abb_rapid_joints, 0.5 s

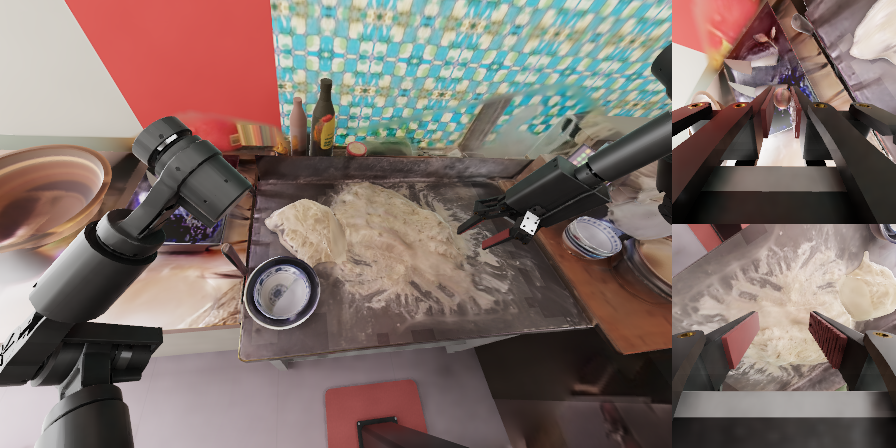R joints -10 67 63 -89 73 118 -74, 418 -54 250, 11 20 -97, 48 84 23, 59. L joints 45 47 -80 -105 -35 113 -4, 579 567 215, 51 26 -82, -42 -75 -51, 17. Camera 163 332 691, 55 -14 -82, -10 -99 10
T_ROB_R: MoveAbsJ [-10.2,67.2,62.5,-89.5,72.6,118.4,-73.9], vmax, fine, tool0;
T_ROB_R: g_MoveTo 58.7;
T_ROB_L: MoveAbsJ [45.3,46.5,-80.1,-105.1,-34.9,113.1,-4.1], vmax, fine, tool0;
T_ROB_L: g_MoveTo 17.1;

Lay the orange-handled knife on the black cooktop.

T_ROB_R: g_MoveTo 60.4;
T_ROB_L: MoveAbsJ [81.0,35.3,-71.4,-110.3,-9.9,81.6,21.6], vmax, fine, tool0;
T_ROB_L: g_MoveTo 0.0;
